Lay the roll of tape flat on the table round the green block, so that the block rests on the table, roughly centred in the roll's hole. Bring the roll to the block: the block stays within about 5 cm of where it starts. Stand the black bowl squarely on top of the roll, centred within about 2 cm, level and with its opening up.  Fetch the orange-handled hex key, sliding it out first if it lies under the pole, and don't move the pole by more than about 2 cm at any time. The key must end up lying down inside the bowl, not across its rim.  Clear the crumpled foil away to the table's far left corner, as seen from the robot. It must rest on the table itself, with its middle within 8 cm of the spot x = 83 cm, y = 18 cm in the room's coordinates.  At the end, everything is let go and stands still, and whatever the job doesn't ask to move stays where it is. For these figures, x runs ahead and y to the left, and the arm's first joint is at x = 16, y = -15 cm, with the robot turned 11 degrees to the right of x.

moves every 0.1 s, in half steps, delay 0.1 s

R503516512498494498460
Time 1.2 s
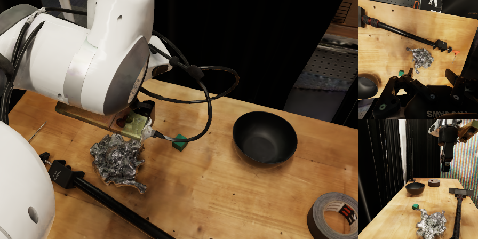C552 R463640358482598509406480528080e452560234

R507530527498486496460
R512550543497478492460
R514564558495472489467
R515570566495468487476
R517570572495466487485
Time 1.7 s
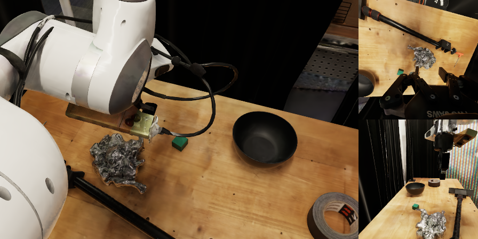C552 R465647362484599507403483520048e454559241

R516568574495466487493
R518566576495466487500
R516564576497466488500
R516564576497464488500
R516564574497464486500
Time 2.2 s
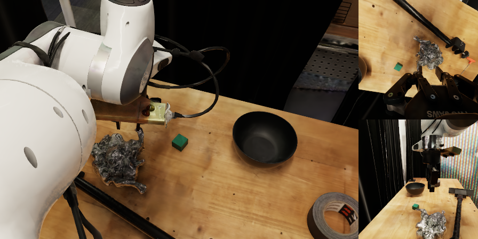C552 R468660373491600502400491501036e457559257

R515560570497466486500
R512546558499472490500
R509538551499476492500
R510530543501480492500
R508526537501482492500
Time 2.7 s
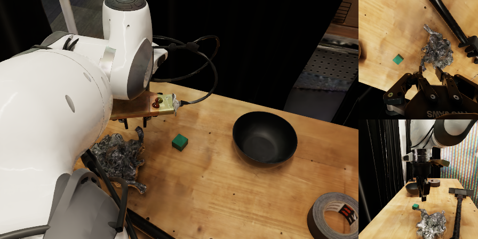C552 R470671382497600500401497485036e460561270

R507522533501484494500
R503516526501486494500
R504514523500490496500
R502514518500494496500
R502514516
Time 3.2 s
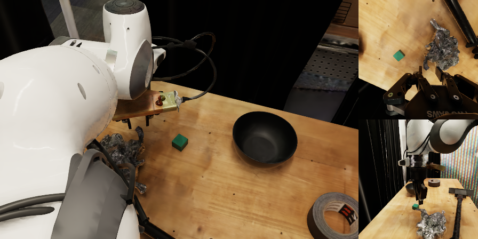C552 R471675385499600500402499478036e461562275

R502516516
R502516516
R503510514
R503506514
R501500512
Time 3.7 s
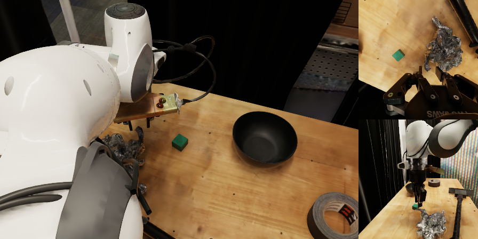C552 R471678386499600500402499478036e461563277

R501498512
R501496510
R501496510
R501498508
R501500506
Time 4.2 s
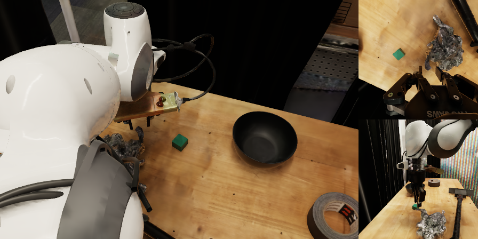C552 R471678387500600500403500477036e461563278

hold
hold
hold
hold
hold
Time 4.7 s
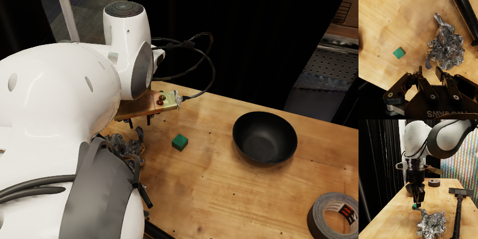C552 R471678388500600500403500476036e461564279

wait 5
R501518494
R499536492500502500500
R499552492
R499564494
R499556494
R500544496
R500528496
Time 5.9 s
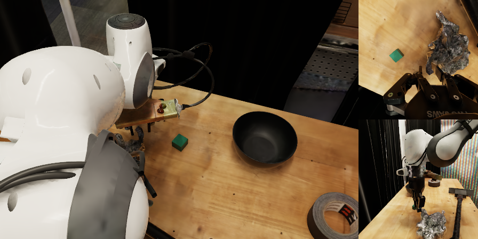C552 R471686388500600499403500476036e462565282

R500516496
R500508496502502500464
R499506494502502500464
R499504494502502500466
R499504494502502500475
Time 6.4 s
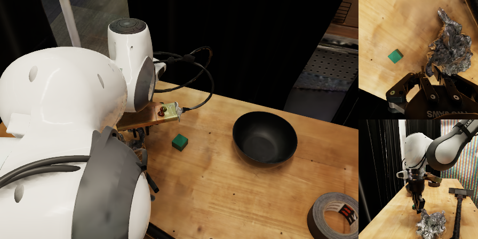C552 R471688388500600499403500477022e462566283

R499504494502502500482
R499504494502502500484
R499504494500502500485
R499504494500502500485
R499504494498502500485
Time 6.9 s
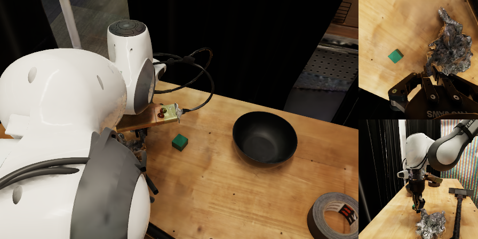C552 R471688388500600500403500477015e462565283

R499504494
R498504496
R498504496
R498504496
R498488496
R498472496
R498456496
R498442498
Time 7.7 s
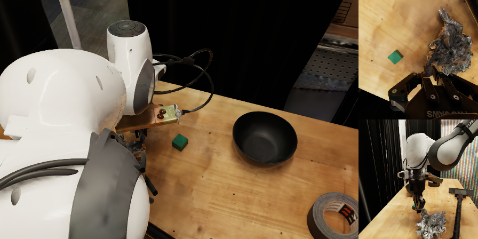C552 R471688387500600500402500478015e462565282

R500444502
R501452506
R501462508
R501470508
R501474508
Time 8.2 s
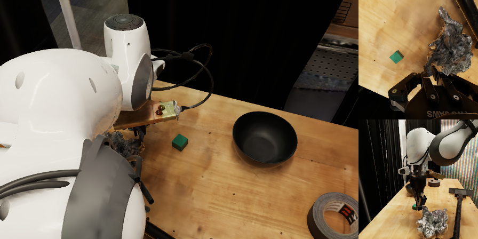C552 R471684386501600500403500478015e461564280

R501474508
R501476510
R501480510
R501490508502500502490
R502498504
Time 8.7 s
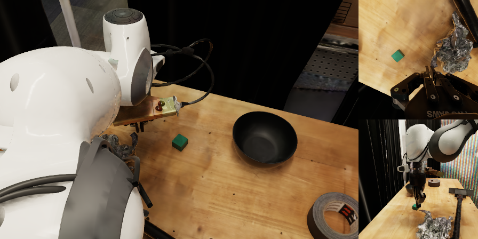C552 R471681387501600500403501478002e461564279

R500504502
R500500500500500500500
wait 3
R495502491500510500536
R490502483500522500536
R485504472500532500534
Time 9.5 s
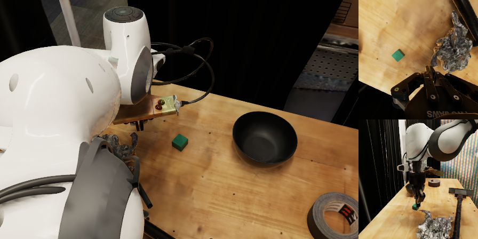C552 R471680387500600500402500480007e461563278

R480504462500540500525
R478504462500534500517
R480504464502528500509
R485516472502518500500
R490530481504510500500
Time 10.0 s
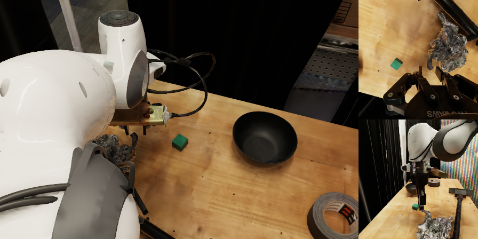C552 R469681383500600498400500500037e460563277

R491540487504506500500
R493546493
R492544497
R494538501
R494530503
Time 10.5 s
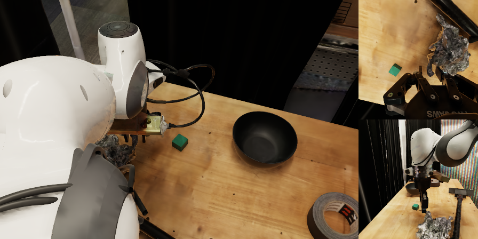C552 R469686381500600498400500503037e460563277

R493522505
R494516503504500500464
R494514503504500500464
R494514503504500500466
R494514503504500500475
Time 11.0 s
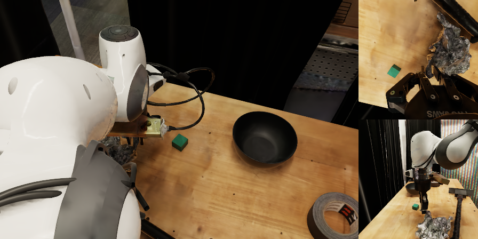C552 R469687381500600498400500503022e461563278

R494512503504500500482
R494512499502500500485
R496512498502500500486
R496510496500500500487
R496510496500500500487
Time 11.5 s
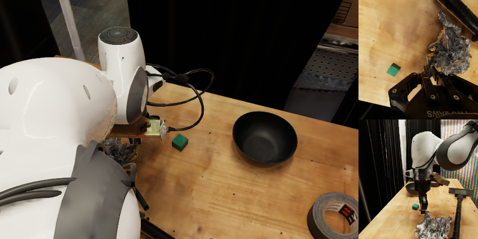C552 R468688382500600500400500503014e460563278

R496506496
R496506496
R496504496
R498504496
R508492499
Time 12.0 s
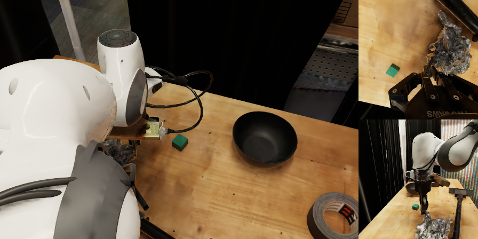C552 R468689382500600501400500503014e460563277

R516480500
R516454500
R516428500
R516410500
R518398504
R518412504
R518432504
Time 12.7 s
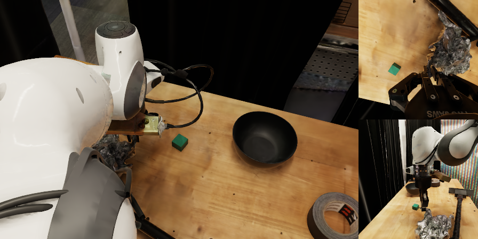C552 R468683381500600500400500504014e460562275

R518450504
R518460504
R518464504
R517464506
R516466506
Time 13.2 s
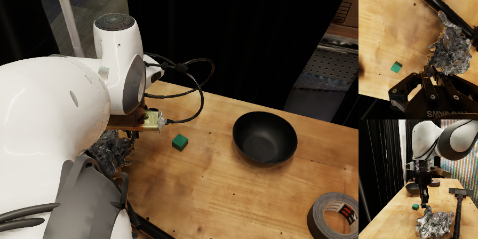C552 R468679381500600500400500504014e460561273

R512474503
R506486501
hold
R498504500
R498506500
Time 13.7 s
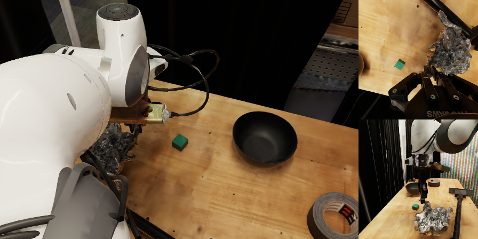C552 R470675381500600500400500503014e460561271

R498506500
R498506500
R498506500
R498506500
R498506500
R498504500
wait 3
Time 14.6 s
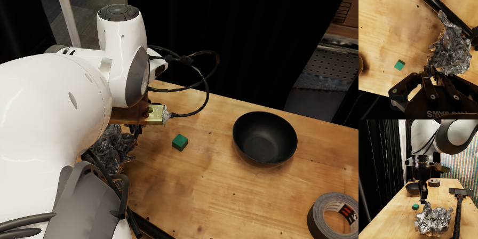C552 R470675381500600500400500503014e460561272

hold
R488502519500504500490
R476504536500508500490
R462508558500514500490
R452510577500520500490
R448512591500522500490
R448514595500524498490
R452514598498524498490
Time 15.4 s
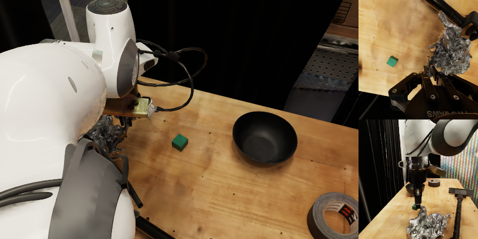C552 R462676389499600500401499511014e459563278

R454512598498524496490
R458512596496522496490
R458512594496522496490
R458512594496524496490
R458512594496524496490
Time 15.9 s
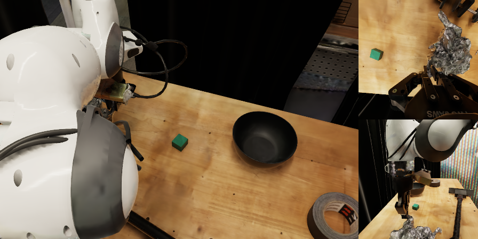C552 R452679404498600501403498523014e458569291

R458512594497524494490
R458512596497524494490
R460514596497524494490
R462514593497524494490
R478514574497520494490
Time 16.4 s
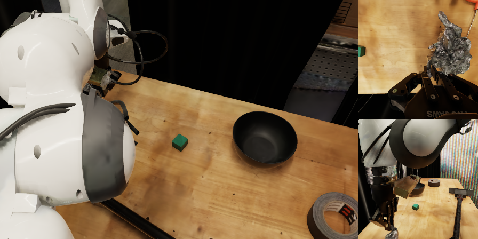C552 R442680418497600501406497535013e456578303

R485516565497518494490
R492516557499516492490
R495514552499514492490
R498510542499510492490
R503514532499508492490
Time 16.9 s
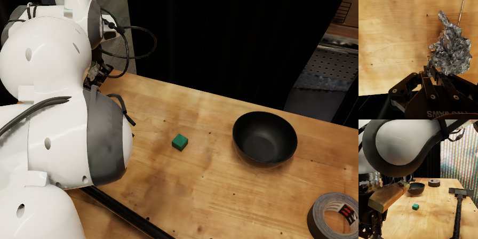C552 R436683427497600500410497542013e454585311

R507516525499506492490
R510520519499506492490
R512518515499506492490
R513520513499506492490
R513520513499504492490
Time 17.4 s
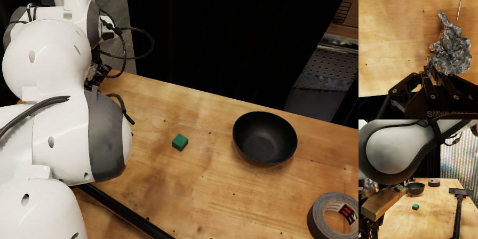C552 R435686430497600500410497544013e453589313

R515516512499504492490
R515512514501504492490
R515506514501504492490
R515502514501504492490
R513500513501504492490
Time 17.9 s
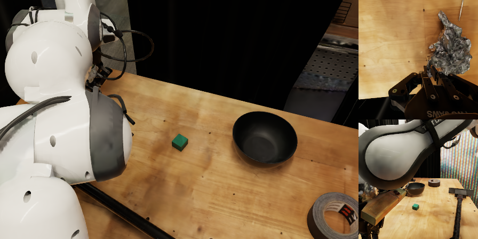C552 R435688430497600499410497544013e453590314

R513502511501504492490
R511502509501504494490
R508502505
R504502502
hold
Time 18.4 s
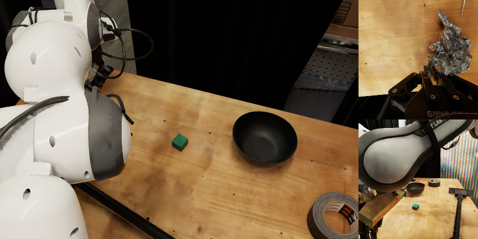C552 R436689431500600500411500545013e453591315

hold
hold
hold
hold
R500500498500500500517
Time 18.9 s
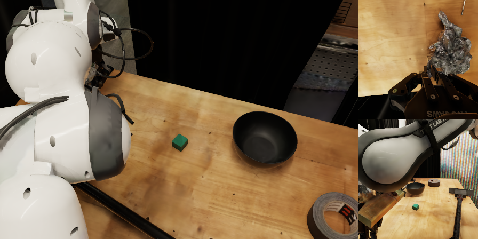C552 R437689432500600500411500545013e453591315

R500500498500500500517
R500500498500500500517
R500500498500500500509
hold
hold
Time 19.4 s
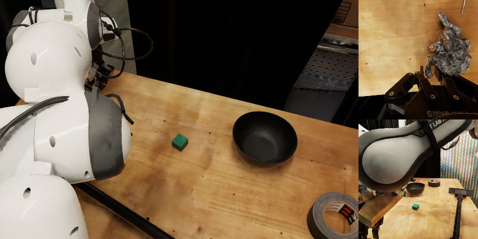C552 R437689432500600500411500545030e453591315

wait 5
R511466491
R520434484
R544432466500500500526
R565442452500498500526
R579466438500498502524
R586486426498496502516
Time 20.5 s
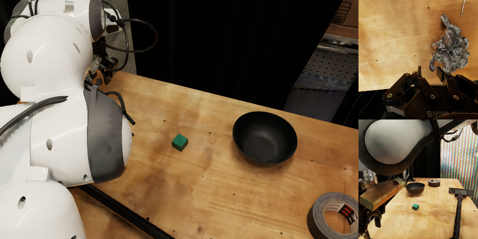C552 R442681430501600500412501547045e454587312

R584496424500496504507
R578498428502496504500
R574496427503496506500
R572496427503496506500
R570494429505496507500
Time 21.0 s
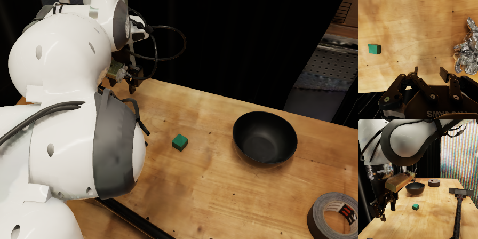C552 R459680419503600497412504547056e459579304

R571494431505496507500
R569494431505496507500
R569494431505496507500
R569494433505494507500
R569494435506494505500
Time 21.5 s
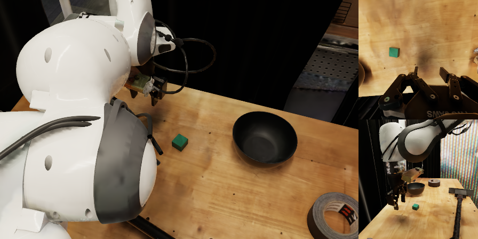C552 R475680408502600497412504547056e463573296

R569494437506496505500
R569494437508496505500
R567494437507496507500
R569494437508496505500
R569492439508496505500
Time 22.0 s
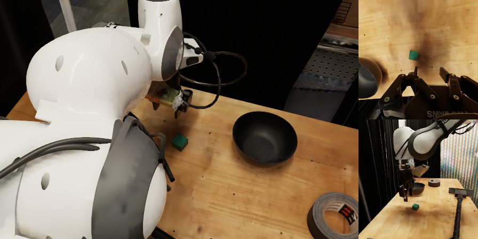C552 R490680397502600496412504547056e466569290

R568492441508496505500
R566492443508496505500
R568494443508496505500
R568494443508496505500
R568494443508494505500
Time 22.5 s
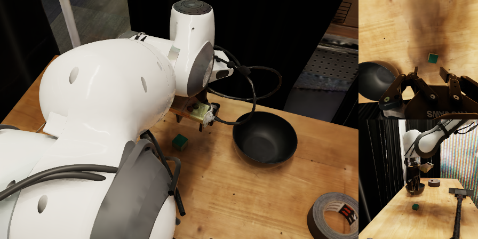C552 R506679386502600496412503547056e468566284

R568494445508494503500
R568494447508496503500
R568494447510496503500
R570494449510496503500
R570494447510496503500
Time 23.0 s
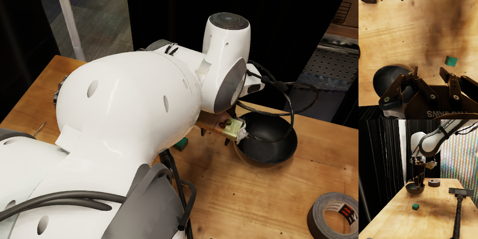C552 R521679376501600496412503547056e471565279

R570494449508496503500
R570496449508496503500
R569496451508496503500
R569498451508494501500
R571498451508494501500
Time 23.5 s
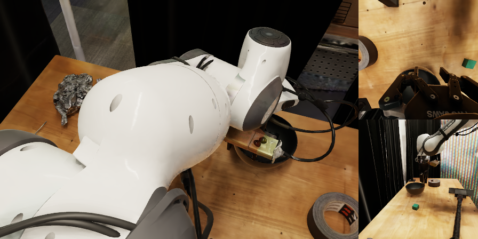C552 R536679365501600496412503547056e473564276

R571498451508496501500
R571500453510496501500
R573502455510496501500
R575504455508496501500
R577508458508496501500
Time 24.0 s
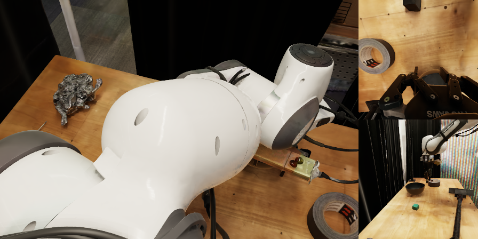C552 R550679354500600496412502547056e476564275

R579512460508496501500
R582514464508496501500
R586514467508496501500
R585512473506496499500
R570510485506494499500
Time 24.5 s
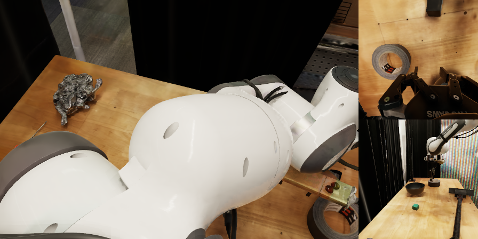C552 R564680343499600497412501547056e480565274

R561510492506494499500
R553510497506494499500
R548510499506496499500
R544510499506496499500
R540508502506496499500
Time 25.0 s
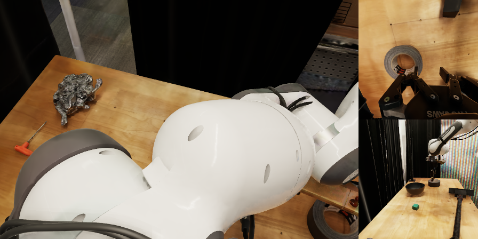C552 R572682337500600497412501547056e483567275

R534510505506496499500
R529512509506496499500
R527516511508496499500
R527518511508496499500
R527518509506496499500
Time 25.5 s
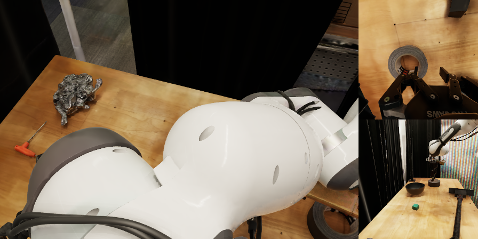C552 R575684336499600497412501547056e485568276

R525514511506496499500
R523508512506496499500
R521504514506496499500
R519502514508498499500
R517500514508498499500
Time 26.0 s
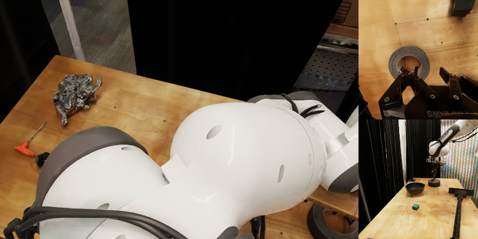C552 R576686335499600497411501546056e486569277

R517500514506496499500
R515502512504496498500
R509502509
R503504508
R499502506
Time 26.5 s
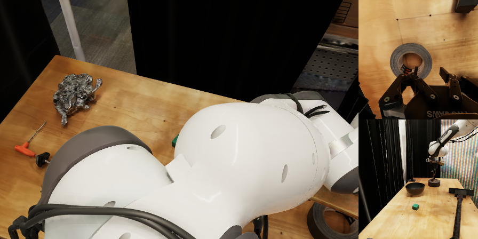C552 R579686336500600499411500545056e487569278

R498500504
hold
hold
hold
hold
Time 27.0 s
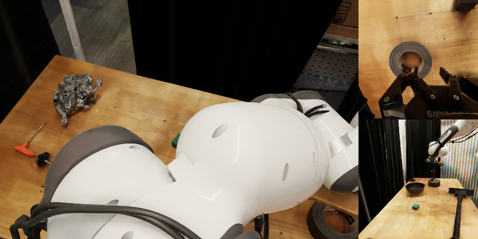C552 R579686337500600499411500545056e488570278

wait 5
R496516496
R495534493
R495550493
R495562493
R496556496
R496546496
R498530496
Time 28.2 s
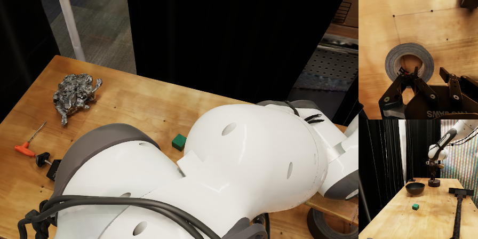C552 R578693336500600499411500545056e489571280

R498518498
R496510498502500500460
R496506498502500500460
R496506498502500500460
R496506498502500498460
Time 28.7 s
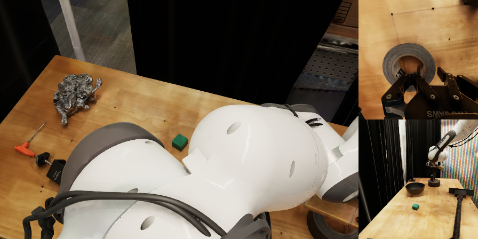C552 R579695336500600499411500546041e490572281

R496506496502500498464
R496504496500498500472
R494504495500498500473
R494504495500498500473
R494504495
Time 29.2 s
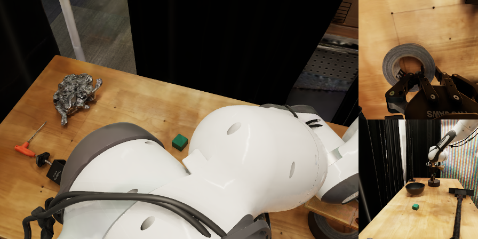C552 R579695337500600500411500546028e490572281

R494504495
R494504495
R494504497
R494490497
R494474497
